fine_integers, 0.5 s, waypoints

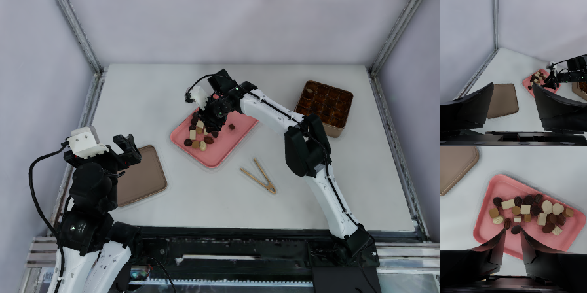R 421 96 77, 14 62 -77, 97 -24 -1, 30. L 213 324 296, 97 22 -7, 23 -95 21, 90. Camera -178 35 946, 51 2 -86, 2 -100 -1
42116,9555,7680,-20640,-16124,-7277,3026,21343,32396,29645,-22392,-4941,-21385,8980

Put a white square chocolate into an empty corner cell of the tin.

42224,9936,6712,-20681,-16102,-7139,3028,21341,32398,29647,-22382,-4944,-21400,8980
